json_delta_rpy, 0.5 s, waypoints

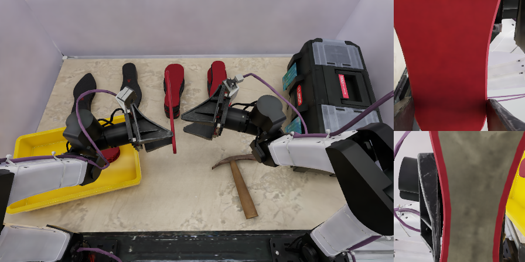R 293 12 218, 25 97 5, 20 0 -98, 90. L 263 63 200, 29 -96 0, -16 -5 99, 49. Camera 0 -7 694, 49 -1 -87, -1 -100 0

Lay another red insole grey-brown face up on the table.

{"right": {"position": {"x": 4.7, "y": 21.1, "z": 5.1}, "rotation": {"roll": 1.2, "pitch": -1.4, "yaw": -0.7}, "grip": 1.00}, "left": {"position": {"x": -2.9, "y": -3.4, "z": 14.9}, "rotation": {"roll": -1.6, "pitch": -3.8, "yaw": -1.6}, "grip": 0.09}}
